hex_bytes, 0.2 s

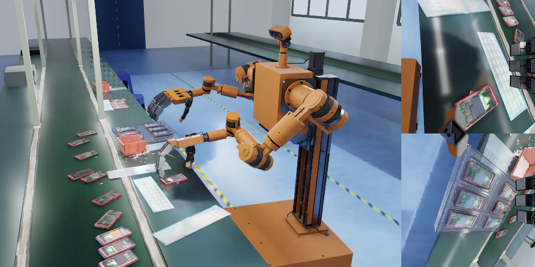R -176 742 2329, -6 98 21, 97 11 -23, 114, tips -129 -30 147, -227 -163 111, -205 -196 107, -177 -221 95. L -87 792 1681, 25 96 -11, -46 2 -89, 114, tips -129 41 142, -208 171 112, -183 201 110, -152 224 100. Base. Camera 872, 0 34 94, 100 0 0

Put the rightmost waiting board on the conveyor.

8008008008008008000008008008008008008008008008008008008007AF73D86C7FA80C8100E48008008008008008008008008008008008008007FF7FB
